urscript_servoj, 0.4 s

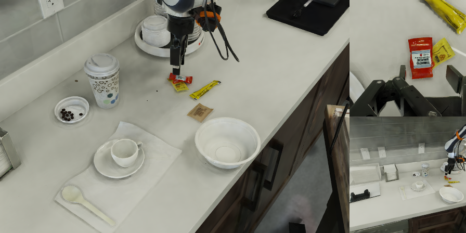R joints -17 27 -11 -112 17 135 -36, 548 -253 47, 2 14 -99, 4 99 14, 58. Camera 407 663 754, 12 -70 -70, -99 -16 0
servoj([-0.2996, 0.4687, -0.1865, -1.9550, 0.3021, 2.3532, -0.6357])
rq_move(80)

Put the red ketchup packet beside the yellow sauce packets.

servoj([-0.2848, 0.4838, -0.1988, -1.9393, 0.2905, 2.3484, -0.6052])
rq_move(79)
